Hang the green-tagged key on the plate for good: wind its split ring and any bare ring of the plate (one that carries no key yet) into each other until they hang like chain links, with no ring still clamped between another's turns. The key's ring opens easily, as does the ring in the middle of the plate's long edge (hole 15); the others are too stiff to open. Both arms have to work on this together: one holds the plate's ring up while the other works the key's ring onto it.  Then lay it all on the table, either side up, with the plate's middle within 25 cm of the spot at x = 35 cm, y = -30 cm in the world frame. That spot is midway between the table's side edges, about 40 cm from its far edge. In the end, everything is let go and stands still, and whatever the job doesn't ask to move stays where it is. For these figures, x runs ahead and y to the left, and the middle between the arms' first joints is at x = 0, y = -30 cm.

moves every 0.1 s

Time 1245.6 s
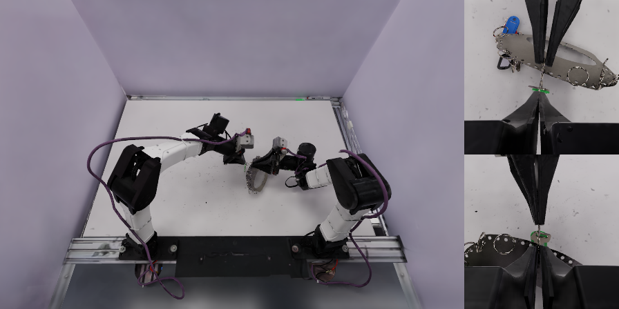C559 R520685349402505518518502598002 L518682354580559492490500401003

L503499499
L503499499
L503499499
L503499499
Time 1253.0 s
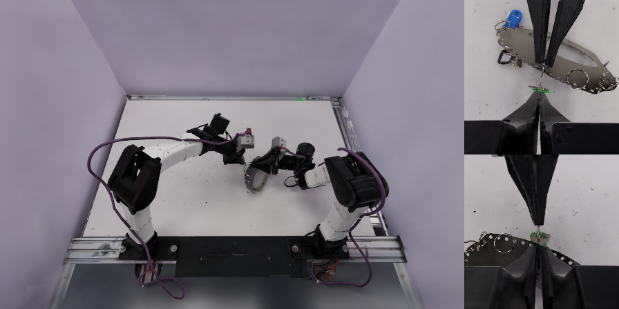C559 R520686350402505518518503598002 L517683354579561494493500400003

L506491493500503497498
L506491493500503497498
L505491493500503497498
L506491493500503497498
L505490493500503497498
L506490493500503497498
L506490493500503497498
L506490494500503497498
L506490494500503496498
L506490493500503496498
L506490494500503496498
R500502500 L505490493500503496498
R500503500 L505489492500503496498
R500503500 L505489492500503496498
R500502500 L506489492500503496498
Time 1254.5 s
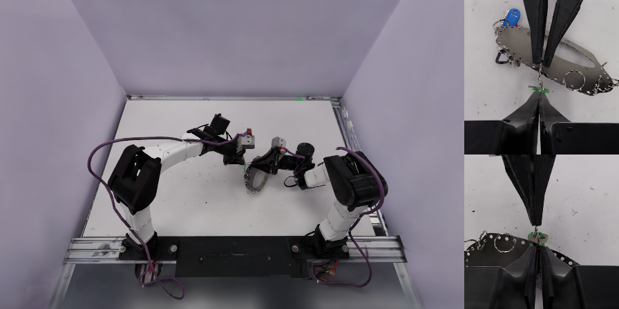C559 R520686350402505518519503598002 L517684354578562494493499400003

L505489494501503496498
L505489494501503496498
L505488494501503496498
L505488494501503496498
L505489494501503496498
L505489494501503496498
L505489494501503496498
L505489494501503496498
L505489494501503496498
L505489494501503496498
L505489494501503496498
L503491496501503496498
L501493497501503496498
L500495498501503496498
L498497499501503496498
L497499500501503496498
L495501501501503496498
L495500501501503496498
L495500501501503496498
L496500501500503496498
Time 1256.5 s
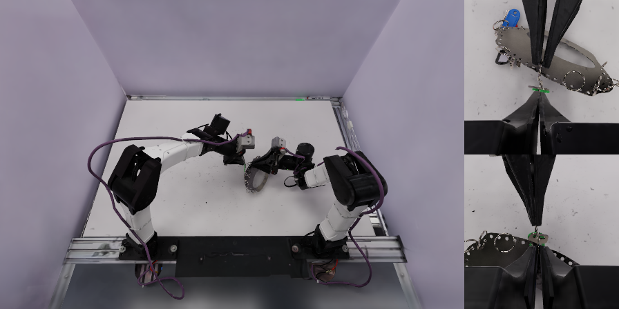C559 R520686350402505518518503598002 L517684354578562494492499400003

L496500501500503496498
L496500501500502496498
L496500501500502496498
L496501501500502497498
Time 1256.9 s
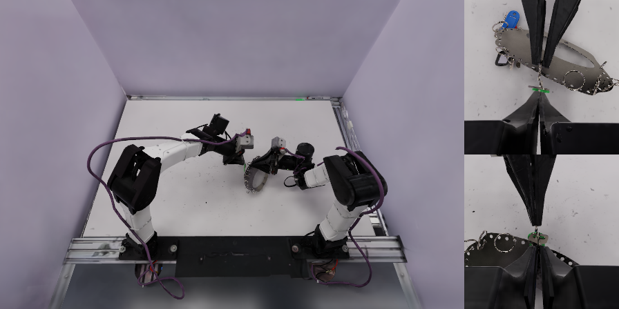C559 R519686350402505518518502598002 L517683354580560492491499400003

R501502499 L497501501
R501502500 L497501501
R502502500 L498502500
R502502500 L498502500
